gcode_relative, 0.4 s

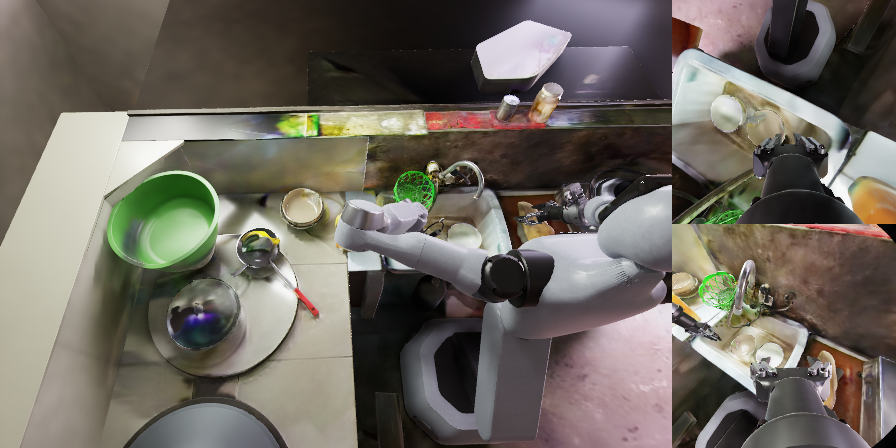R 370 -95 328, 51 29 -81, 50 -87 0, 88. L 331 273 147, 10 -19 -98, -44 87 -21, 28. Camera -320 594 1486, 50 -1 -87, -3 -100 0

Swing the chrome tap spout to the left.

T1 G91 G1 X8.9 Y36.6 Z7.1 A1.5 B-2.7 C0.2 S54.9
T2 G91 G1 X-20.5 Y25.8 Z33.7 A0.8 B-1.5 C2.2 S28.5
